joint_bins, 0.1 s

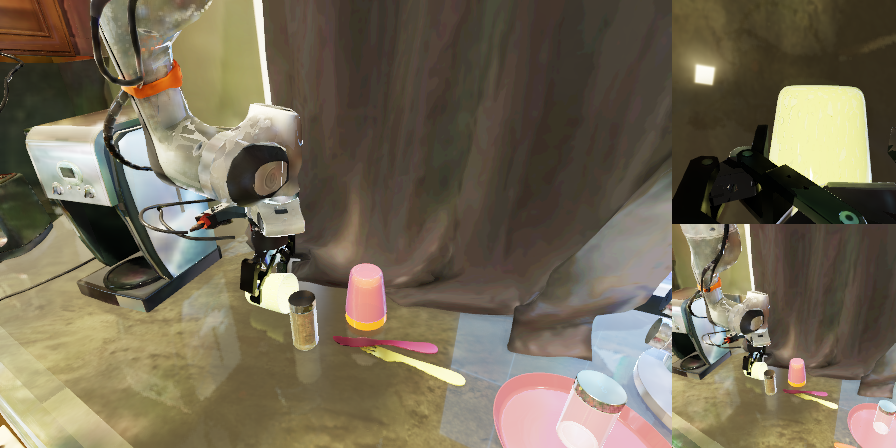R joints -27 17 32 -143 1 157 85, 460 76 32, -4 16 -99, 99 14 -1, 88. Camera 84 -297 405, 79 45 -42, 48 -87 -3

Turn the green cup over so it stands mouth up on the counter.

120 132 133 129 134 126 120 254
